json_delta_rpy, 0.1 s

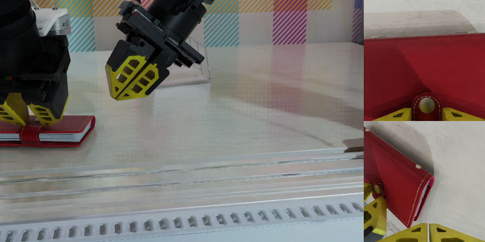R 160 50 48, -14 63 -77, 12 -76 -64, 0. L 126 141 31, 47 -9 -88, -22 -97 -2, 19. Camera -390 60 180, 94 -14 -30, -15 -99 -1

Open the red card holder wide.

{"right": {"position": {"x": 0.6, "y": 0.1, "z": 0.1}}, "left": {"grip": 0.09}}
